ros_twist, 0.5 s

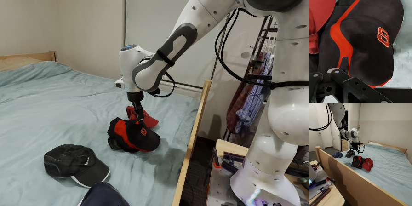R 529 -71 173, -5 -23 -97, -70 71 -13, 88. Camera 199 529 570, 35 -84 -41, -90 -42 9

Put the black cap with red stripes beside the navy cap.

twist: {linear: {x: 0.007, y: -0.012, z: -0.095}, angular: {x: 0.02, y: -0.01, z: -0.01}}
gripper: {position: 0.088}
